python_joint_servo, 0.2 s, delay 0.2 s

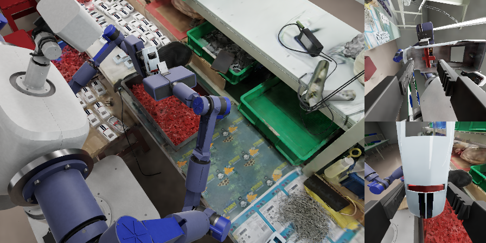R joints -19 84 63 -113 68 80 -23, 401 42 359, 7 92 -39, 99 -12 -10, 51. L joints 23 109 -96 -89 -90 91 -23, 407 90 342, -7 -94 33, -2 33 94, 31. Camera 111 -485 1023, 31 40 -86, 80 -61 1
right.servo_j([-0.325, 1.472, 1.103, -1.968, 1.184, 1.403, -0.408])
right.gripper.move(0.051)
left.servo_j([0.408, 1.896, -1.669, -1.562, -1.573, 1.580, -0.408])
left.gripper.move(0.031)

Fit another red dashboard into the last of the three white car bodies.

right.servo_j([-0.103, 1.498, 1.048, -1.899, 1.152, 1.641, -0.254])
right.gripper.move(0.040)
left.servo_j([0.398, 1.935, -1.715, -1.569, -1.531, 1.623, 0.408])
left.gripper.move(0.060)
